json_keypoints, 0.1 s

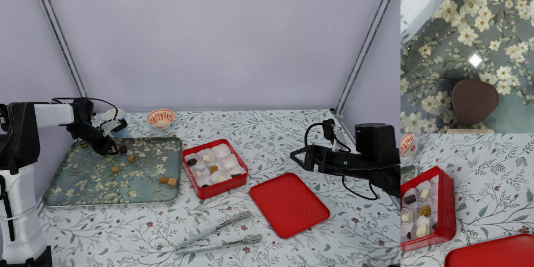R 315 -259 160, 67 53 -52, 29 -83 -48, 92. L 470 377 36, 29 -34 -89, -73 -68 2, 34. Camera -160 14 667, 75 4 -66, 3 -100 -3
{"right": {"points": [234.7, -323.1, 222.3, 299.3, -213.0, 187.2, 331.4, -305.8, 133.5]}, "left": {"points": [434.6, 418.2, 143.5, 450.0, 358.6, 36.9, 489.6, 395.6, 35.8]}}

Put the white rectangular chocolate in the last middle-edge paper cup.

{"right": {"points": [234.6, -322.9, 222.3, 299.1, -212.7, 187.2, 331.3, -305.6, 133.5]}, "left": {"points": [427.3, 390.7, 203.1, 446.1, 331.3, 97.2, 484.1, 367.9, 96.5]}}
